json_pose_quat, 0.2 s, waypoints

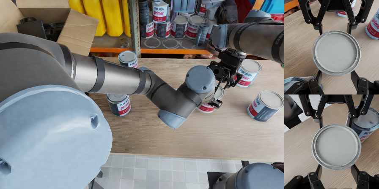R 416 -277 124, -40 32 -86, 63 78 0, 66. L 341 -217 126, 39 -31 -87, -62 -78 0, 66. Camera -109 4 754, 60 6 -80, 6 -100 -3
{"right": {"position": [0.416, -0.277, 0.124], "rotation": [0.247, -0.320, -0.910, -0.086], "gripper": 0.066}, "left": {"position": [0.341, -0.217, 0.126], "rotation": [0.086, 0.912, -0.319, 0.245], "gripper": 0.066}}

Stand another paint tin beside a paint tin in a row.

{"right": {"position": [0.396, -0.246, 0.109], "rotation": [0.263, -0.153, -0.952, -0.041]}, "left": {"position": [0.317, -0.217, 0.116], "rotation": [0.043, 0.952, -0.148, 0.263]}}
